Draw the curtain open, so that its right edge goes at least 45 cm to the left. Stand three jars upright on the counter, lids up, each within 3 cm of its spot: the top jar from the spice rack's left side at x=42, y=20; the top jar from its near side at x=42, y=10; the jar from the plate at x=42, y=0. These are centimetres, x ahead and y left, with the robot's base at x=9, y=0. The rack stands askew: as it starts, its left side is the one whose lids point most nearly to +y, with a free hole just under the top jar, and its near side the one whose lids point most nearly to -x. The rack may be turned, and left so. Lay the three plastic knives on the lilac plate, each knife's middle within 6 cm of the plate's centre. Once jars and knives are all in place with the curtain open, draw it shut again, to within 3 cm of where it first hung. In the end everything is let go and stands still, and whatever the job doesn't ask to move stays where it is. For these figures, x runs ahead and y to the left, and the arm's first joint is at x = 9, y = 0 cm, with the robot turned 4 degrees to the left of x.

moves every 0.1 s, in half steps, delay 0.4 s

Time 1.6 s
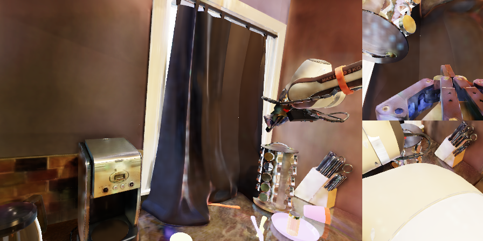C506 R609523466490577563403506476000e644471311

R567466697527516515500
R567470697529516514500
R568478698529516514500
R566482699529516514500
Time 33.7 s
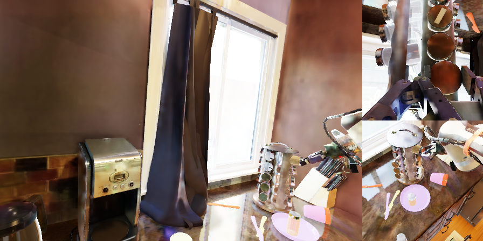C506 R659563466441562552435501424045e686486321

R542492455
R542492455
R527492465498494501490
R510494476498494501490
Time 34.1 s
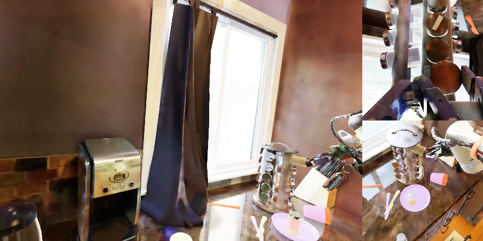C506 R664563461441562552434500425045e686487317

R500496486498494501490
R495498489498494501490
R495498489498494501490
R496496491500494500490
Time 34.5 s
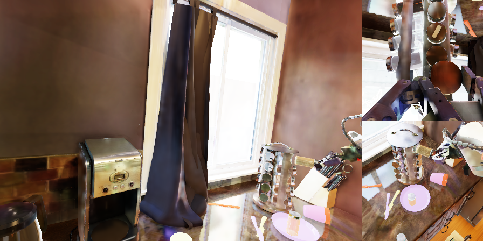C506 R670562457441561552434500425045e686487312

R497496492
R499496496
R501496497
hold
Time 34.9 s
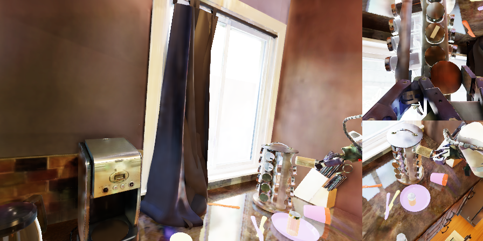C506 R669563456440562551435500424045e686487312

hold
hold
hold
hold
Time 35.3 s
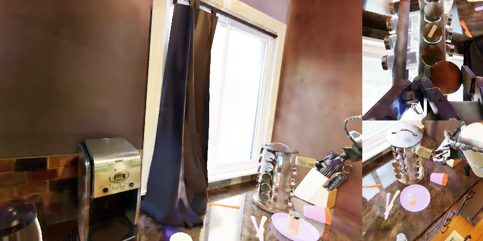C506 R668562455439561551437501423045e687488311

R517500489
R533498477
R537500458493502497490
R534502447491504497490
R494512431480510492490
R456528418471516486490
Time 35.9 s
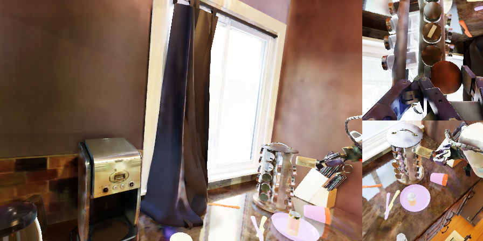C506 R670562454439561550436500423045e687488309

R411548398456522479490
R389568384445526472490
R377584381437532468490
R374592383436534466490
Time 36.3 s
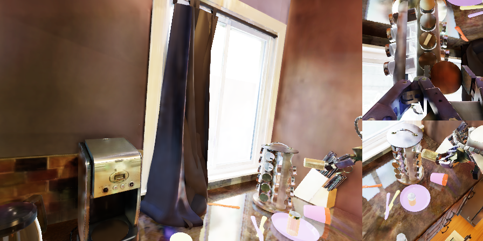C506 R672561445442565548434496425045e681486303

R372592387437534468490
R369588391436534471490
R367582397438534472490
R365578401439536471490
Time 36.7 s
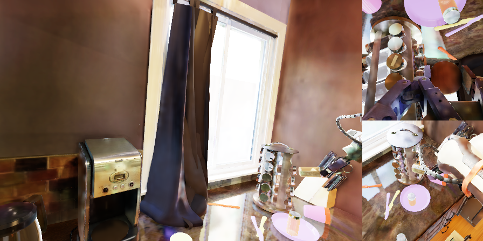C506 R653567429457584533424487436045e665481294

R364576407439534471490
R361578411439534471490
R356576417436534474490
R345574419435534476490
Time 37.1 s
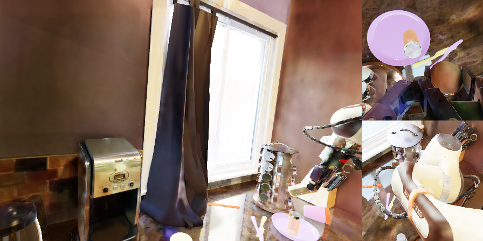C506 R630577413475596510413482455045e653477294

R337570425434534478490
R333572425431534477490
R335574429431534477490
R339576431432532479490
